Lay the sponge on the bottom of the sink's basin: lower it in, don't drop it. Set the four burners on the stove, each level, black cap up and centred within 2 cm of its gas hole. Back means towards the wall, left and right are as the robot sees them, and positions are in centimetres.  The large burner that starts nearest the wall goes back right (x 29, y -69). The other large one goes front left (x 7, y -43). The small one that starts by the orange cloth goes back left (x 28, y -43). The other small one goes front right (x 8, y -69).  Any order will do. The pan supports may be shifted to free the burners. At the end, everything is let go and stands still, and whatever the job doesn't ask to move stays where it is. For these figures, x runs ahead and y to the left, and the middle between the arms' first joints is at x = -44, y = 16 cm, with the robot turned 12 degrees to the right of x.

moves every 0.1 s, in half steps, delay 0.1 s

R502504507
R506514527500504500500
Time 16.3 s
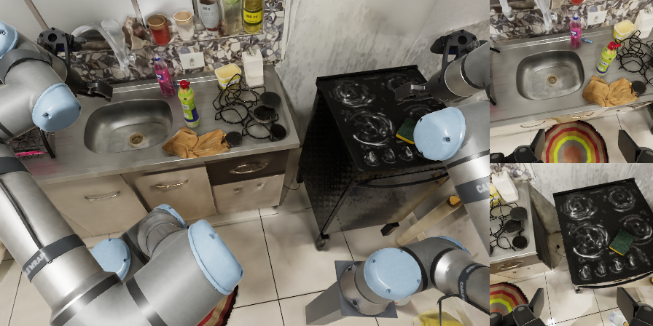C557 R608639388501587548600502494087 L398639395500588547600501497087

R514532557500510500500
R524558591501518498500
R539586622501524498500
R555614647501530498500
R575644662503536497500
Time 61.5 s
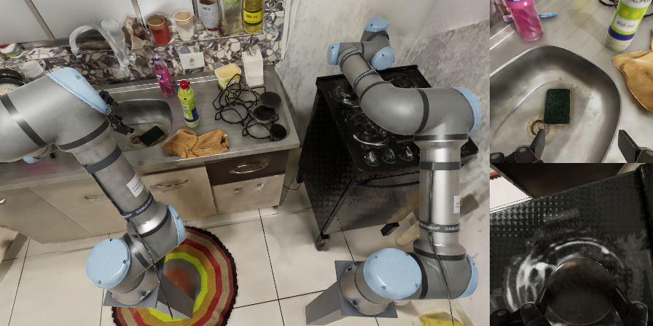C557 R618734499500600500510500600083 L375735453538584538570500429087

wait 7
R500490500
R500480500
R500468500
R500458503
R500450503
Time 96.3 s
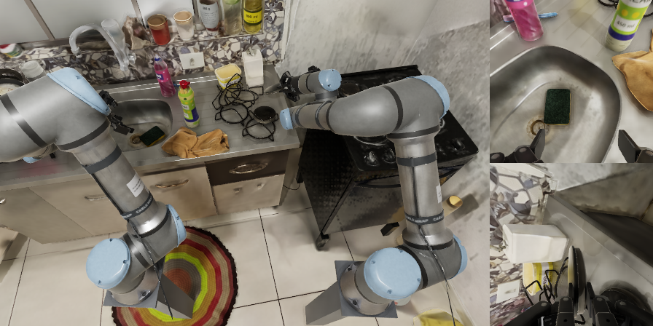C557 R539725500453566558541575448018 L375735453538584538570500429087

R698296520498508499490
R647350509498506499490
R654342497500506500490
R631364493500506500490
R597398492
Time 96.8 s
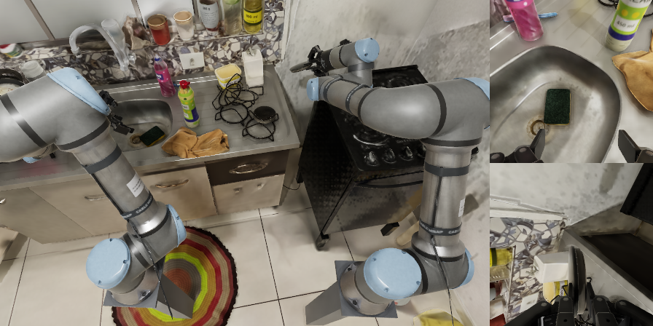C557 R565699503456567560540574446018 L375735453538584538570500429087

R565430493
R535460496
R518478497
R508486499
R506490500
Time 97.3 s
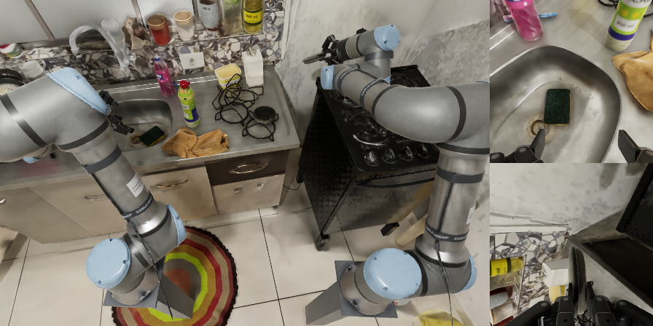C557 R575689502457567560539574445018 L375735453538584538570500429087

R503494500
R502496501
hold
hold
hold
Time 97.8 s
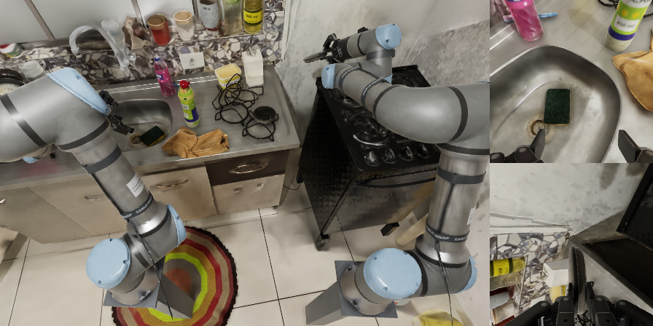C557 R575688502457567561539574446018 L375735453538584538570500429087

hold
R525510508
R598528528498506499490
R707554552498510499490
R694554549498510499490
R790576553498516499490
R729562537500512500490
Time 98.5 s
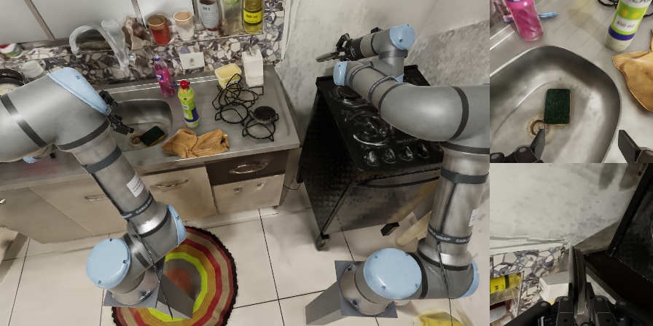C557 R593692507459567562538574444018 L375735453538584538570500429087

R819586528499516502490
R750568515499512502490
R829590496500516503490
R754570490502514501490
R807586469502516501490
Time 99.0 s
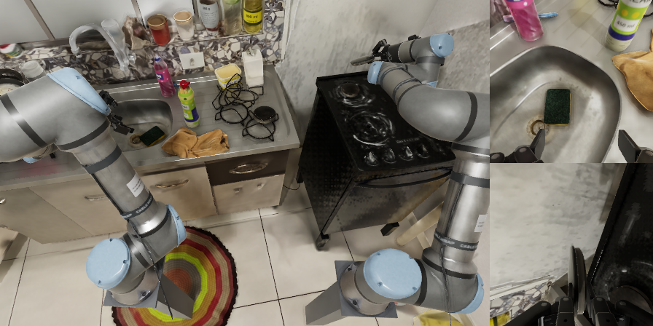C557 R634702511464567565533574442018 L375735453538584538570500429087

R732566470502512501490
R749572456502512501490
R711562454502510501490
R655548463502508501490
R600534474502506501490
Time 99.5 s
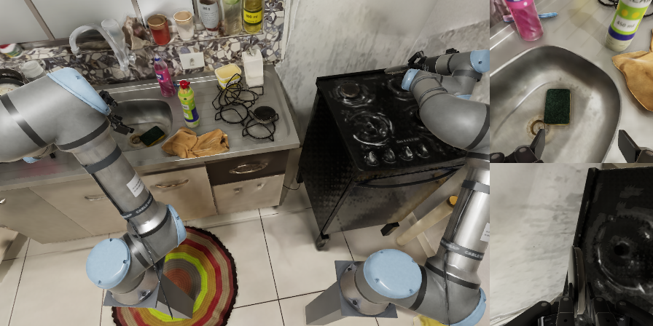C557 R672712506468566568529575441018 L375735453538584538570500429087

R554522484
R526514491
R512510495
R507506498
R503506500
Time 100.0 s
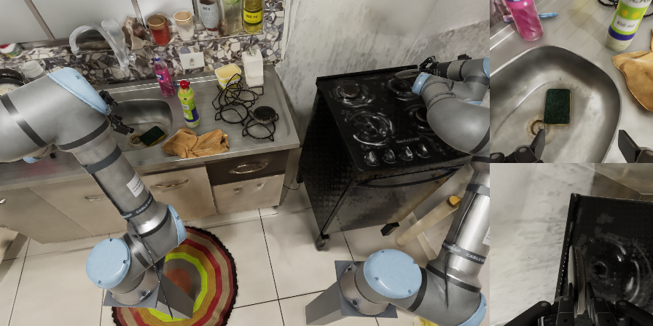C557 R682715504469565569527576441018 L375735453538584538570500429087

hold
hold
hold
hold
hold
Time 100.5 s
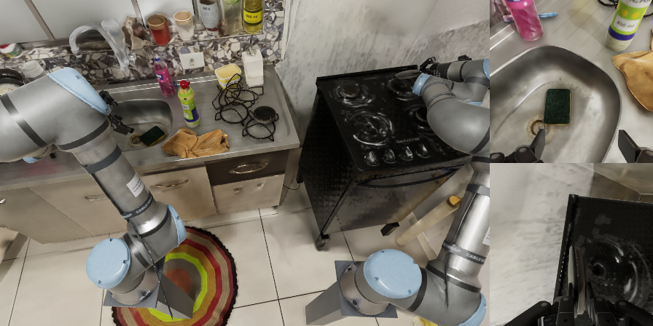C557 R682716504469565569527576441018 L375735453538584538570500429087

hold
R497508500
R497516500
R497526500
R498536499
R500540500
R501540498
R501540498
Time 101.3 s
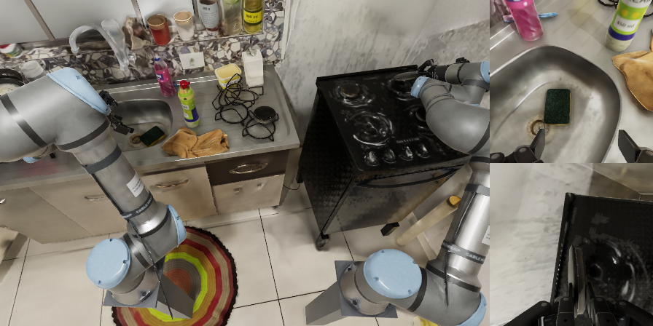C557 R682719504469565569527576441017 L375735453538584538570500429087

R501538498
R500536497
R500538497
R501544496
R500548494
